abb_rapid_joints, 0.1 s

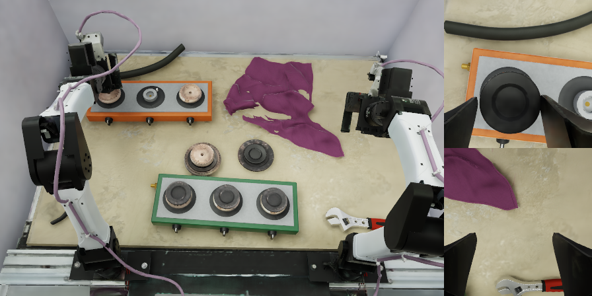R joints -8 82 68 -43 0 0, 337 -355 163, 54 -8 -84, -15 -99 0, 87. L joints 9 110 80 -6 1 -1, 523 380 132, 80 10 -60, 14 -99 2, 69. Camera -175 32 962, 49 -1 -87, 1 -100 1
T_ROB_R: MoveAbsJ [-8.0,81.8,67.8,-42.6,0.1,0.2], vmax, fine, tool0;
T_ROB_R: g_MoveTo 86.7;
T_ROB_L: MoveAbsJ [8.7,109.7,80.1,-6.5,1.2,-0.7], vmax, fine, tool0;
T_ROB_L: g_MoveTo 68.7;

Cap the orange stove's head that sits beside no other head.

T_ROB_R: g_MoveTo 87.9;
T_ROB_L: MoveAbsJ [8.9,110.9,78.6,-6.5,1.1,0.4], vmax, fine, tool0;
T_ROB_L: g_MoveTo 56.7;
